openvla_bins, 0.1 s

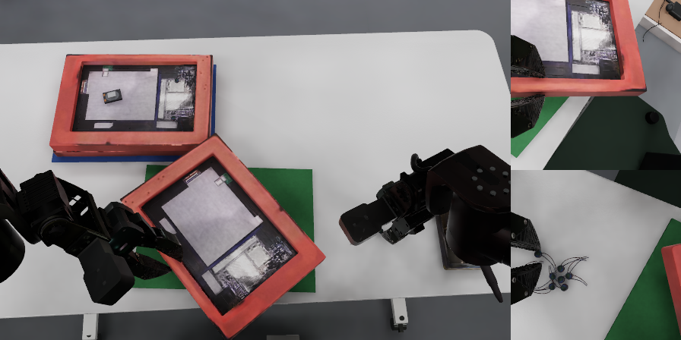R 241 109 875, -2 38 92, -47 -82 33, 17. L -141 155 773, 47 43 77, -73 68 6, 22. Camera 859, 2 -39 -92

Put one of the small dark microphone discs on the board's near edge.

128 128 128 128 128 127 0 134 129 126 128 120 110 0
